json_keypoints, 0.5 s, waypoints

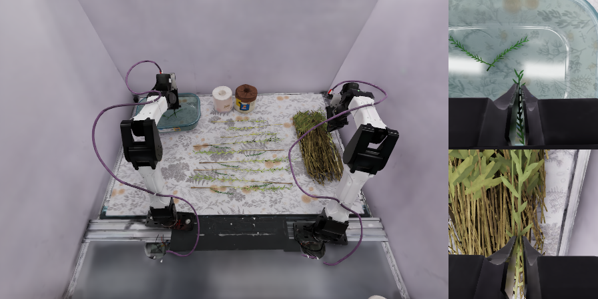R 464 -390 86, 33 -1 -94, 8 -100 4, 7. L 525 372 128, 71 14 -69, 18 -98 -2, 4. Camera -145 41 850, 51 7 -86, 9 -100 -3
{"right": {"points": [424.9, -389.1, 199.1, 463.3, -376.7, 85.3, 465.5, -403.3, 86.3]}, "left": {"points": [439.9, 355.4, 210.3, 527.3, 360.4, 127.4, 523.0, 384.5, 127.8]}}

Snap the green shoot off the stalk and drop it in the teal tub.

{"right": {"points": [434.5, -386.4, 172.0, 480.5, -370.4, 61.8, 482.7, -390.3, 61.7]}, "left": {"points": [460.4, 363.1, 138.8, 551.2, 366.0, 59.7, 548.4, 385.8, 59.8]}}
